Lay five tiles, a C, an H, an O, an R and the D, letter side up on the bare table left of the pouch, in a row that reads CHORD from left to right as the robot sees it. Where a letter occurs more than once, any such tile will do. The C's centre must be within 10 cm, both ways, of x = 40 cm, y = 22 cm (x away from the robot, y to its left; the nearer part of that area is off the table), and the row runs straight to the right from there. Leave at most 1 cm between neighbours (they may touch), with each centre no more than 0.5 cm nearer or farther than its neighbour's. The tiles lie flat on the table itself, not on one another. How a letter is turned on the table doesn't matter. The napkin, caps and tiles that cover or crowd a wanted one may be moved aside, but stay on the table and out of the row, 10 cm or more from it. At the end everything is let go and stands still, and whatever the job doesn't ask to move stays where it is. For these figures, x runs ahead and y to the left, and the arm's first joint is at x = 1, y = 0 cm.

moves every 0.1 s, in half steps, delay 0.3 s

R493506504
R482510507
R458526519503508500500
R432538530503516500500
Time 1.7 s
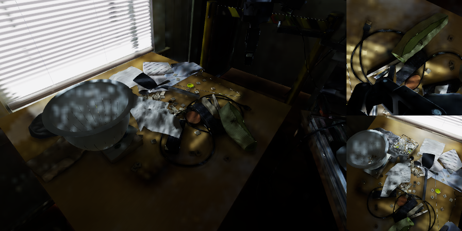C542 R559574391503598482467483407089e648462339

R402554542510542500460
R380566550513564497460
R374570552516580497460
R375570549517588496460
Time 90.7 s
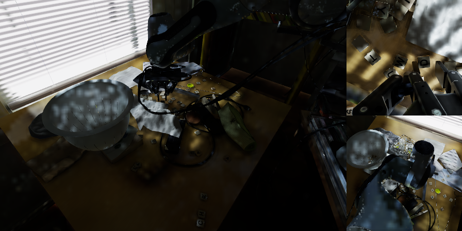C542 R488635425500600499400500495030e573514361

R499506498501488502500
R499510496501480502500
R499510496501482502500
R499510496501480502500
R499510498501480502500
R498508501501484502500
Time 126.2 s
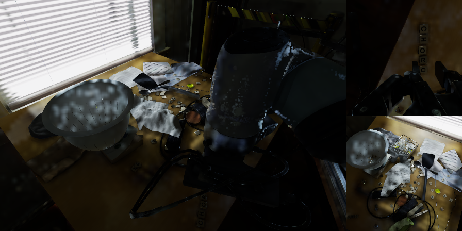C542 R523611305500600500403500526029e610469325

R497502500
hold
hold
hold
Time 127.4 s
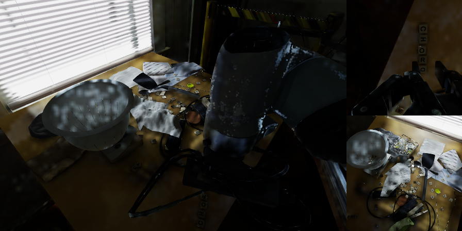C542 R523611305500600500403500526029e610469325

hold
hold
hold
hold
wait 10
done
